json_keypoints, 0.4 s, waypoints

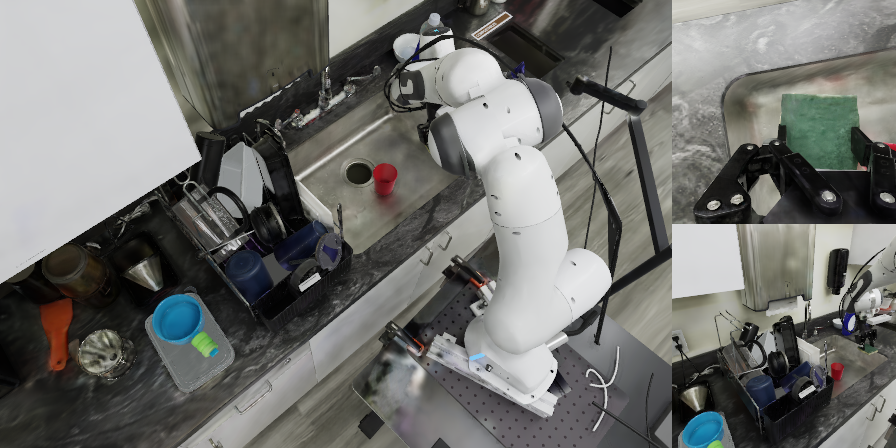R 456 -348 207, -36 7 -93, 28 96 -3, 64. Camera 69 466 1367, 32 -32 -89, -70 -71 0
{"arm": {"points": [498.8, -356.8, 318.5, 444.4, -388.6, 208.1, 467.8, -307.9, 205.3]}}

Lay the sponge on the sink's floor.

{"arm": {"points": [507.0, -189.4, 287.4, 460.1, -187.7, 174.8, 482.3, -149.9, 174.7]}}
